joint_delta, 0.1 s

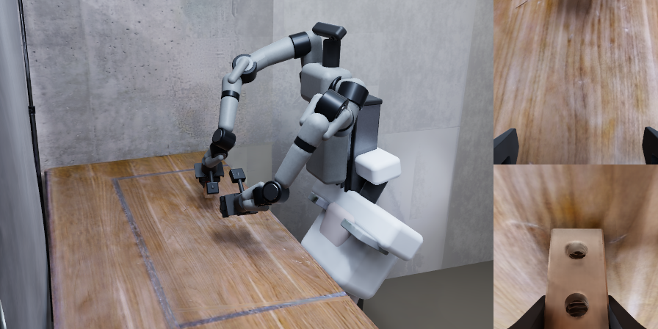R joints -78 -1 -113 -67 44 66 -38, 397 -138 51, -8 -49 -87, 99 -16 0, 30. L joints 54 150 30 -108 79 -44 -38, 406 159 84, 8 -85 -53, -100 -6 -6, 69. Camera 927 1693 824, -33 -88 -34, -94 35 0

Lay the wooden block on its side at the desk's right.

R492533522472515497526470 L500500500500500500500501
